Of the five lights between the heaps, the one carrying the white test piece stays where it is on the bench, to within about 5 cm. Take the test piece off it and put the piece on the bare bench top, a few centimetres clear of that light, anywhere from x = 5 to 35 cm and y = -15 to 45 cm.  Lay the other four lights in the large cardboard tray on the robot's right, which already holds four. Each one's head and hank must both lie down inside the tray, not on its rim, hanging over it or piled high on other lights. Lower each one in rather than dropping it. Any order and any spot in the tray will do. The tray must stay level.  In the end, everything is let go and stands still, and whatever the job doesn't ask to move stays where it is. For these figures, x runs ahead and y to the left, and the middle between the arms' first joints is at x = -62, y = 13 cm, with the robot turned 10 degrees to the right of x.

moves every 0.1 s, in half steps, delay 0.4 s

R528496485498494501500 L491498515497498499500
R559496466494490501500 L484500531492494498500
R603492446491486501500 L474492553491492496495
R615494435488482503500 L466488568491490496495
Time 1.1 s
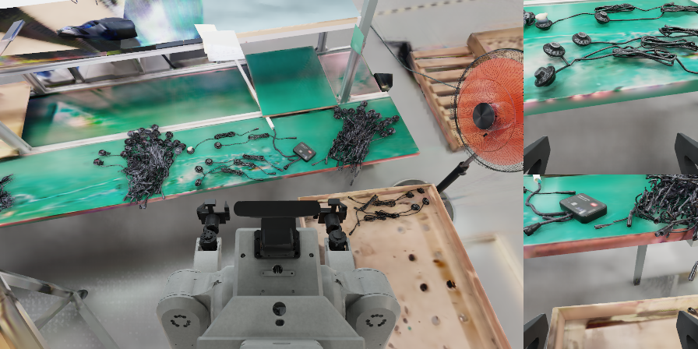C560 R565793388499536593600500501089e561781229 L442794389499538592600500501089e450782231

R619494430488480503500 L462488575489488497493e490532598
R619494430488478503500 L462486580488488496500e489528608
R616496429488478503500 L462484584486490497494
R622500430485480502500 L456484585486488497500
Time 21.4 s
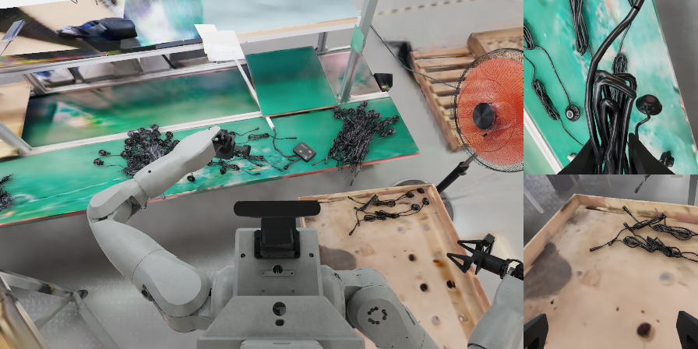C560 R674778332435549558575529559089e631746226 L459764433507595529480530407023e375715344

hold
hold
hold
hold
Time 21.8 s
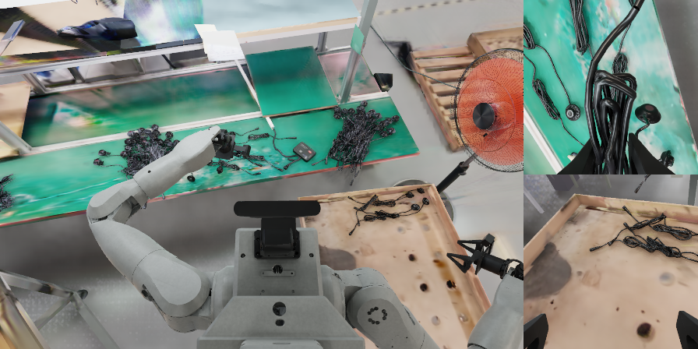C560 R674778332435549558575529559089e631746226 L459764433507595529480530407023e375715344

hold
hold
hold
hold
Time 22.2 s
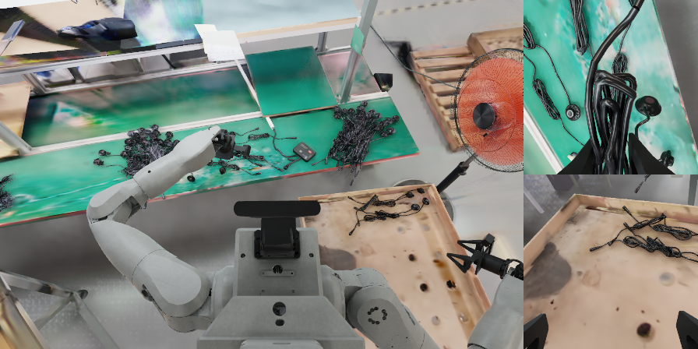C560 R674778332435549558575529559089e631746226 L459764433507595529480530407023e375715344

hold
hold
hold
hold
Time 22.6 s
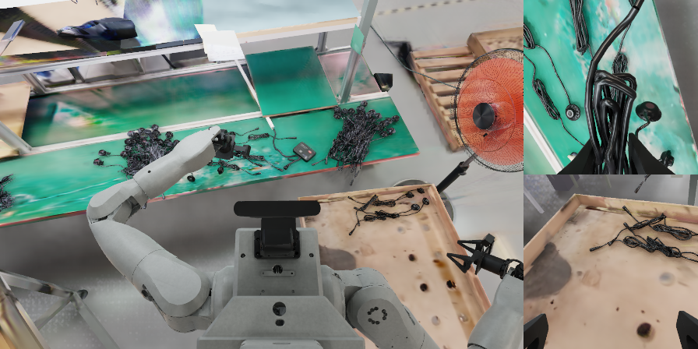C560 R674778332435549558575529559089e631746226 L459764433507595529480530407023e375715344

hold
hold
hold
hold
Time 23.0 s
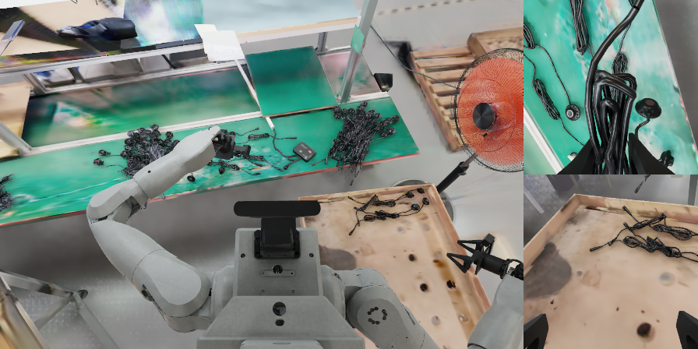C560 R674778332435549558575529559089e631746226 L459764433507595529480530407023e376715344

hold
L528502488500506500490
L554506474500512500490
L591508456500520500490
L618514444500526500490
L633514437501528497490
L634512439501528497490e558536537
L631514439499528498490e564540536
L632520436497530499490
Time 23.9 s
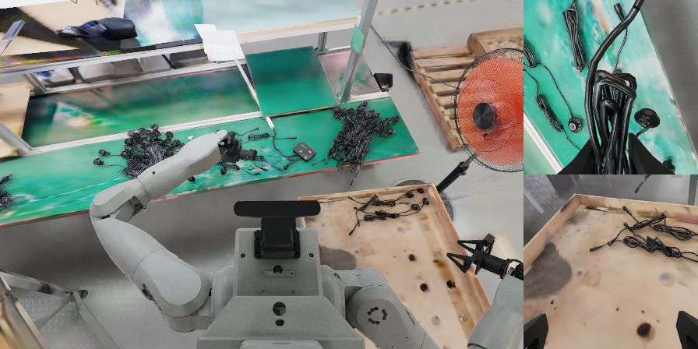C560 R674778332435549558575529559089e631746226 L469765428508595530472531409023e378716346

L634516435499530498490
L632514436499530498490
L632510436501530497490
L632510436502530499490
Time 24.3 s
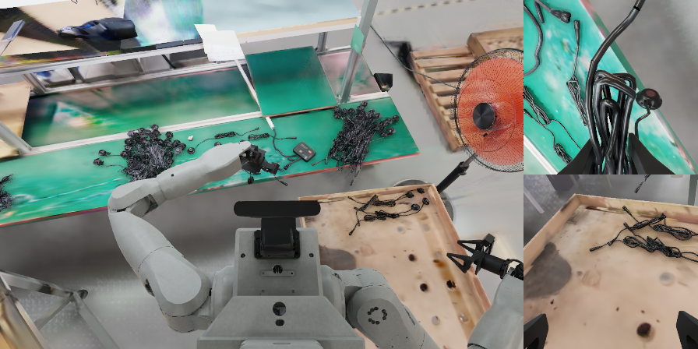C560 R674778332435549558575529559089e631746226 L493767417514595528456531416023e389722353

L632514436500530500490e596536530
L633516437499530498490e603540526
L633524437500528496490
L627532436499528498490
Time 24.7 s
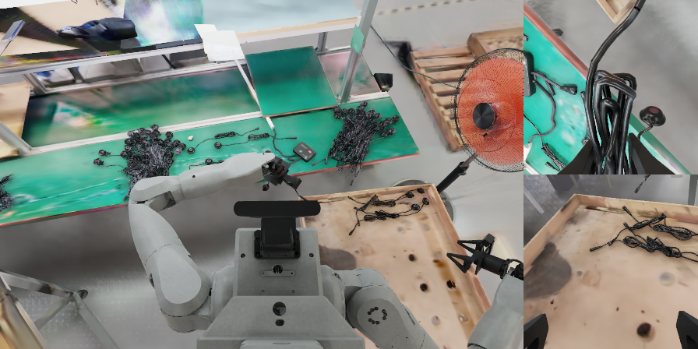C560 R674778332435549558575529559089e631746226 L517771405519595525441531425023e403727360

L626536437500530500490
L627538439499532498490
L625544440499532498490
L621552440499530498490
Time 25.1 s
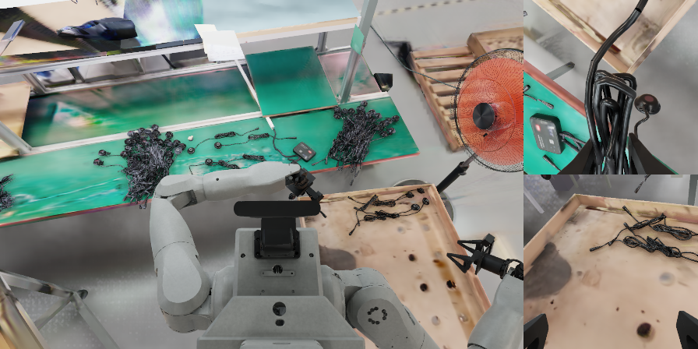C560 R674778332435549558575529559089e631746226 L541774393524595521428532439023e421732366

L619558441499530498490
L617562442499530498490
L615566443500530500490e607544468
L614568442500530500490e607546460
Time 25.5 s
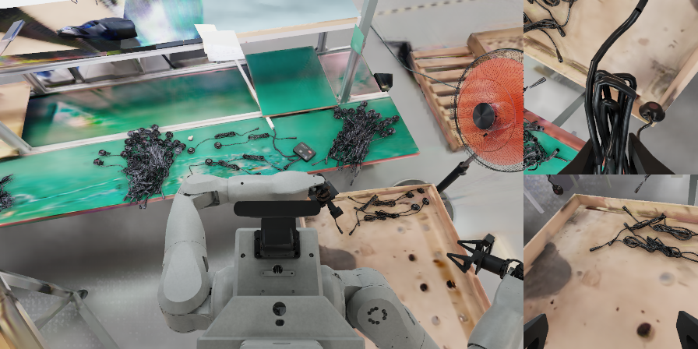C560 R674778332435549558575529559089e631746226 L564783382528595516417532455023e440737367

L603576430497528499490
L589578427497524499490
L562580429497516499490
L543580429497510499490e542564434
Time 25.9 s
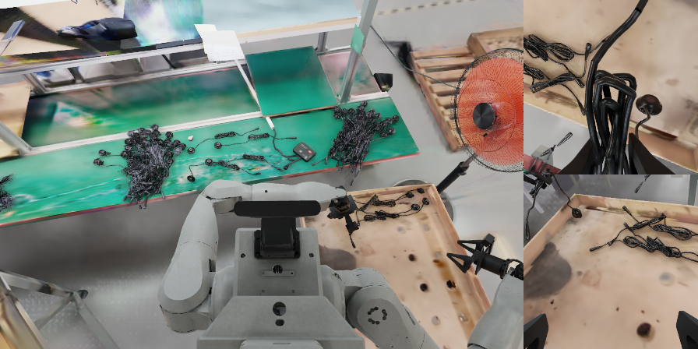C560 R674778332435549558575529559089e631746226 L585795374531595511409533474023e459743364

L520586425498506501490e522576425
L507598416e512580420
L503598414
L502592419
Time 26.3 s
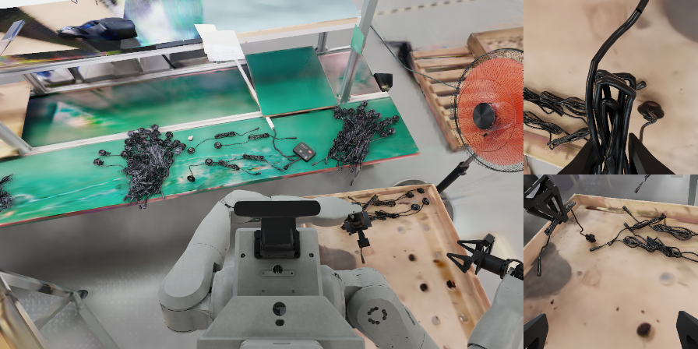C560 R674778332435549558575529559089e631746226 L599808363533594506407533486023e473749358

L505576439e507556428
L506564456e508554425
L508558463e509546431
L504558460
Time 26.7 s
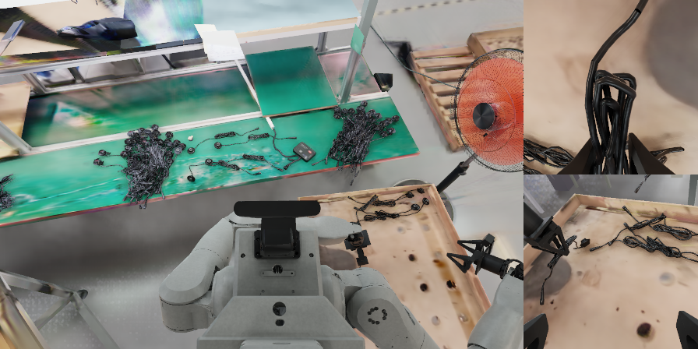C560 R674778332435549558575529559089e631746226 L601828347532595505406532489023e475763343

L504530476496500500522
L506504494499500498522e505508485
L507494503499500498520e502504492
L503498498
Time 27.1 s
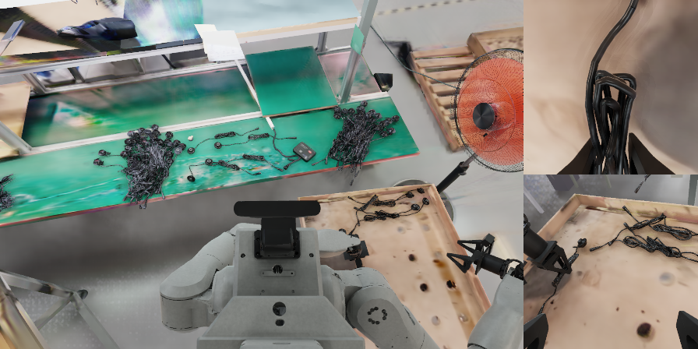C560 R674778332435549558575529559089e631746226 L601840340532595505406532488023e476771332

L502504492
L502502492
L501502495
L502500496
